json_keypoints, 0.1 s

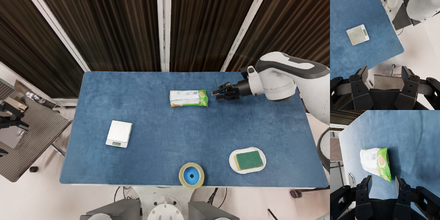R 600 -254 71, 0 79 -61, -6 -61 -79, 43. L 281 358 432, 0 0 -100, -89 46 0, 60. Camera 194 -12 846, 38 2 -92, 3 -100 0
{"right": {"points": [600.1, -349.3, 144.2, 601.6, -235.1, 95.7, 597.8, -273.6, 45.9]}, "left": {"points": [280.9, 357.9, 551.9, 245.2, 376.3, 431.9, 316.6, 339.4, 431.9]}}

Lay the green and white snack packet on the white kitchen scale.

{"right": {"points": [607.7, -346.4, 146.9, 607.5, -230.9, 101.7, 607.4, -267.9, 50.8]}, "left": {"points": [280.9, 357.9, 552.1, 245.2, 376.3, 432.1, 316.5, 339.4, 432.1]}}
